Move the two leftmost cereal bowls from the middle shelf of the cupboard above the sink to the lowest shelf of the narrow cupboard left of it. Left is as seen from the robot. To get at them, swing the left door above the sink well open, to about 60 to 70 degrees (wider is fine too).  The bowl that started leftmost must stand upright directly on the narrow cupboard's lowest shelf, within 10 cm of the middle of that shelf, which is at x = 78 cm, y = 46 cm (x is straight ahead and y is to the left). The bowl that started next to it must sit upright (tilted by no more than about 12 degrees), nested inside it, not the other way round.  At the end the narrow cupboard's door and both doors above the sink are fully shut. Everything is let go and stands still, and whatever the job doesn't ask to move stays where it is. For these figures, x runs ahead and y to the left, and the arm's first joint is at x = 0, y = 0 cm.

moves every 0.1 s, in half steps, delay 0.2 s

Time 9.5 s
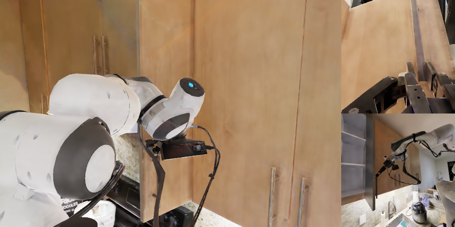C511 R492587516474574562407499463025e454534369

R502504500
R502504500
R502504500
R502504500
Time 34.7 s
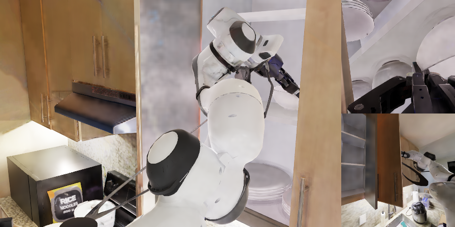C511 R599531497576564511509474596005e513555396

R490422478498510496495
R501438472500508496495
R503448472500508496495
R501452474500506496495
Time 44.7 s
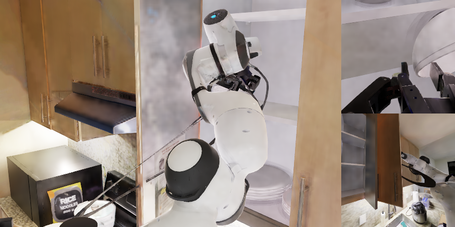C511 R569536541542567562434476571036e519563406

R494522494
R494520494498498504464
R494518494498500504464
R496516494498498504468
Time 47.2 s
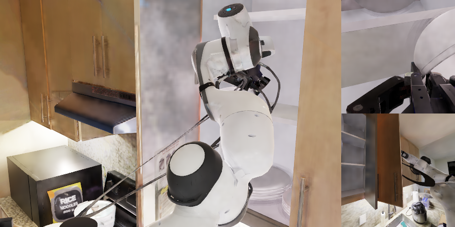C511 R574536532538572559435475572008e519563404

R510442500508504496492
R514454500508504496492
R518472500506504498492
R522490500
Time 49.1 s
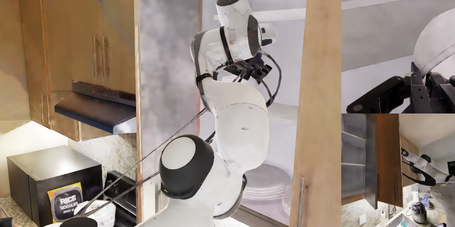C511 R575524529540567562436472572008e516559404

R419350288510500520492e458450413
R432394341504502514492e463460437
R412394332504500512492e455456435
R384396319504496512492e444456431
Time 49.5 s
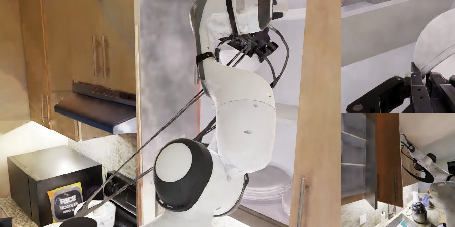C511 R568504504533565569438460568008e514555393

R347386283504490514492e432452420
R378416329502494510492e443460437
R358420319500494508492e431458436
R336434320498490504492e425460438
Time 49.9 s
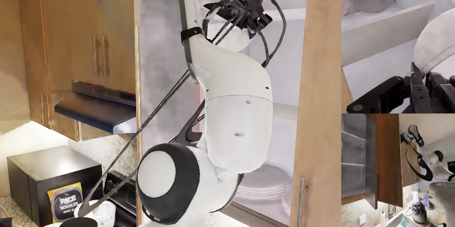C511 R552487477526563574436454562008e508551382

R299440300496484502492e412460434
R347458347494490500492e429468452
R341472350492492498492e421468454
R335488358490490494492e419470460
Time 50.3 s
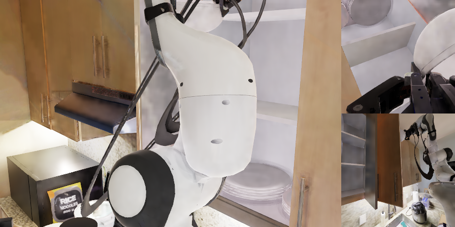C511 R527476449518561577431453554008e499546371

R315498350488486492492e415472458
R313508348486486490492e411474458
R331516366484488488492e411476464
R362522393484492490492e421480476
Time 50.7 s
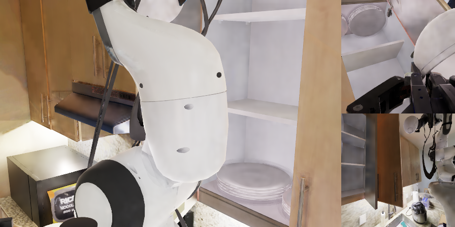C511 R502473426514563577423458548008e490544364

R396522424486496492492e436482487
R433516453490500496492e454486497
R464510479492502500492e470488503
R484508492494504504492
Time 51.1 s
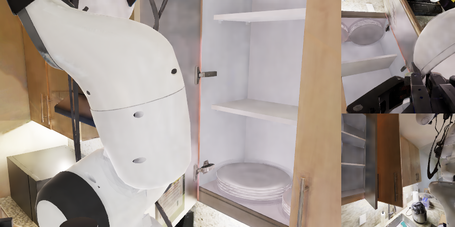C511 R481475409513566574416467544008e481542358

R494506498494506504492
R496506498494506504492
R496506498494506504492
R496506498496506504492
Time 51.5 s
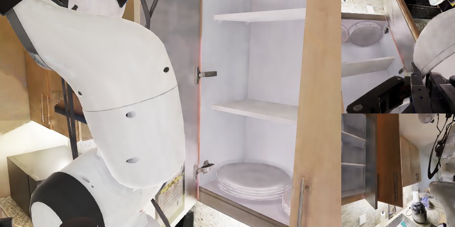C511 R478476408513566574415469543008e479541358

R494504498496506504492
R496502498498506504492
hold
hold
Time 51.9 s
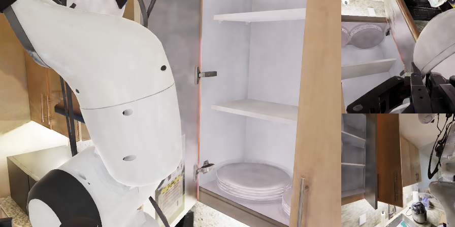C511 R478477407513568572416468545008e478541359

hold
hold
hold
R494498514500502500492e500498504
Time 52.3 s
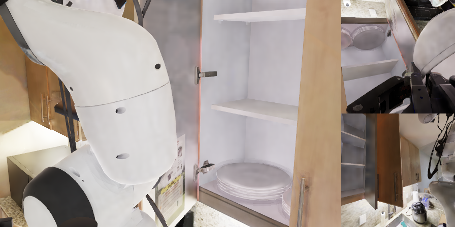C511 R477477407514568572417468546008e477540359

R483496556496508500492e494490518
R465494623492516502492e485480542
R445498703486526504492e474468571
R428514782484538504492e460460597
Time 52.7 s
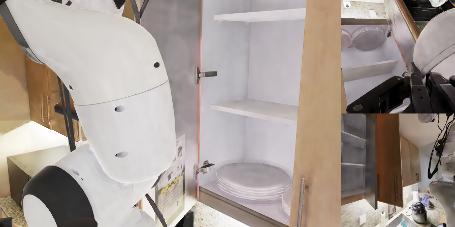C511 R476476410514569571419467548008e476539361

R445516727486530500492e468470579
R442546759484536500492e462470591
R446584787486542502492e458476601
R467572719492532504492e478486573
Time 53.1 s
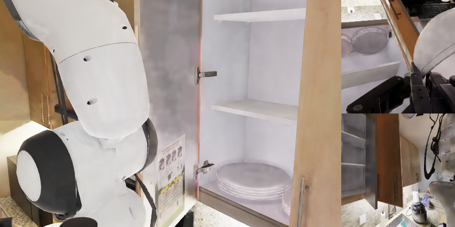C511 R467478444523575562429470563008e470534372

R474614755488540502492e468488589
R482662778488548502492e460494603
R491632710492536502492e474498575
R507674730492544500492e464502589
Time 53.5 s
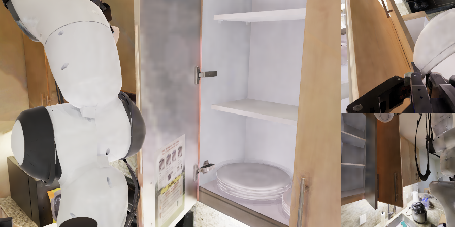C511 R460491483534580550445473579008e463531387

R529710729496552500492e458510595
R530662665498538500492e473508567
R556692663498544496492e468514575
R577704646502550496492e464520577
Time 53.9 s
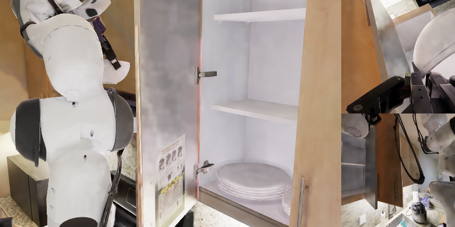C511 R460513516543582539464476590008e457532401

R603718638506556496492e462526579
R588660590504540496492e473518555
R594644566506538492492e473520549
R583618544508534492492e475516535
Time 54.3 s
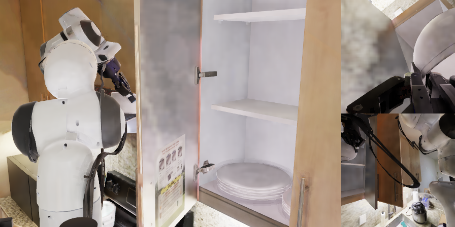C511 R472548544554580525492476597008e449535416

R575600528510530494492e481514526
R560576515506522496492e486508516
R538544501504512498492e494502502
R516518492
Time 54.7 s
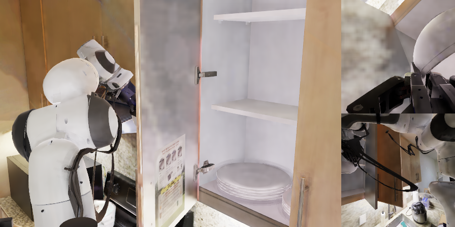C511 R485567554562577517509472595008e445539424

R502502486
R500500484
R502502482
R502504484
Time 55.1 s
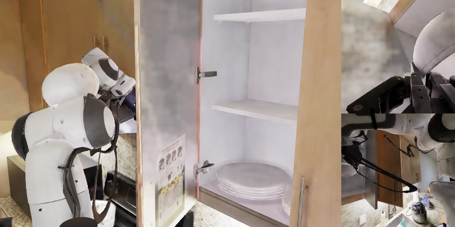C511 R488571555564575516513470594008e443540426

R502506484
R502504488
R500502494
hold
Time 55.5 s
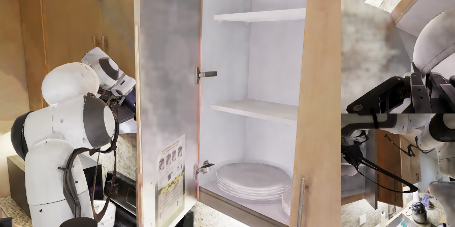C511 R488571554563576515513470594008e443540425

hold
R502496502
R502496502
R504496502
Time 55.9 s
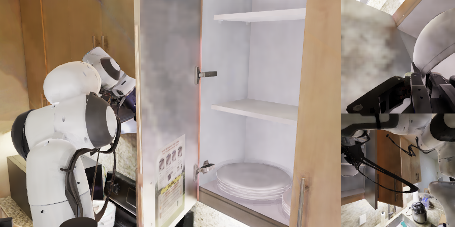C511 R488571553561577516513470595008e444539424

R504496502
R502496502
hold
hold
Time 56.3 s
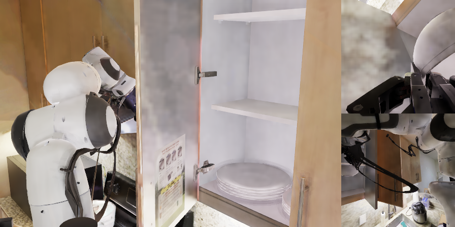C511 R488571553562577516513470595008e444539424

hold
R524510515500502498492
R551520529500502496492
R575530540500504494492
R567528535498504494492
R563538541498504496492
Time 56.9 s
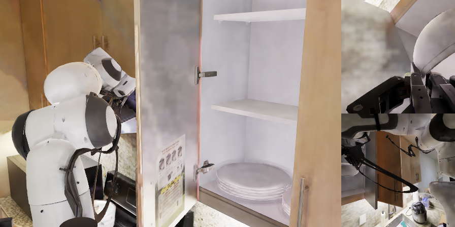C511 R492571554563576517512470595008e444539425

R559544547500502496492
R563548555
R551538545
R551544547500502498492
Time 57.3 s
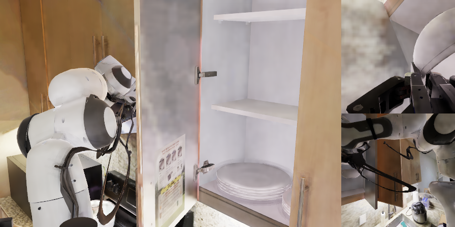C511 R501577559566574516511470595008e444542430

R549548551502500496492
R551556557
R543546547
R543554547500500498492
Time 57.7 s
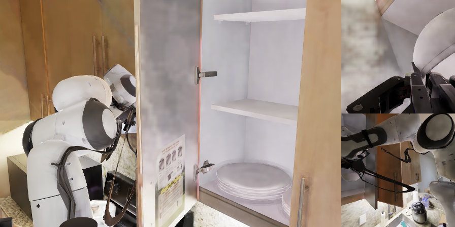C511 R509584564567572517509469595008e444545435

R541560551500498498492
R543568557502496498492
R537556547
R539560547502498500492
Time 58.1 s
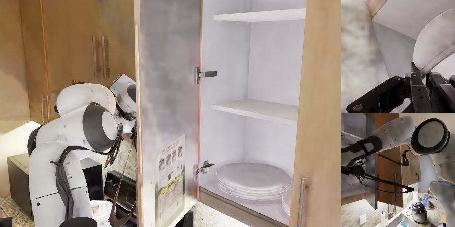C511 R515592570569570518507469595008e444549440

R539564547502498502492
R541568551502498502492
R541572547502498502492
R541572545
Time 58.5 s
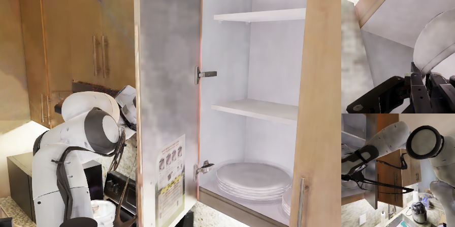C511 R519601575570569520503469595008e444553445

R533564535
R525552525
R518538520
R514528514
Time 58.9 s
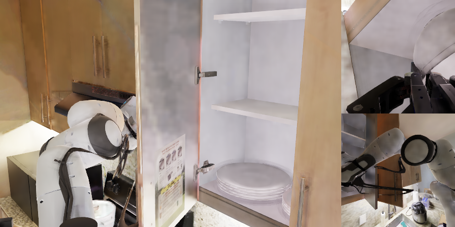C511 R523611580570568521501469595008e445558450

R514518512502504504492
R514512510504504504492
R514508508504504504492
R514506508504504504492
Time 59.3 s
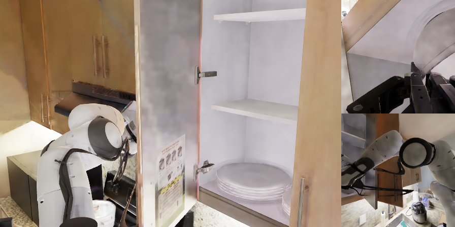C511 R523615581570568522500470595008e445560452

R516508506504506504528
R516508504502506504528
R514508504502506504527
R508516502500504504517
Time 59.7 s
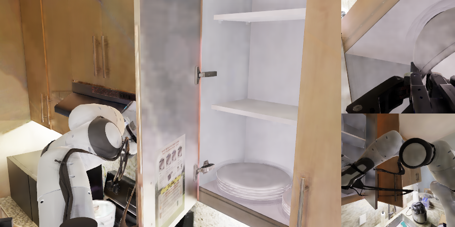C511 R523614582570568522500469595014e445560452

R502522498498504502508
R498524496
R496516496
R496508496
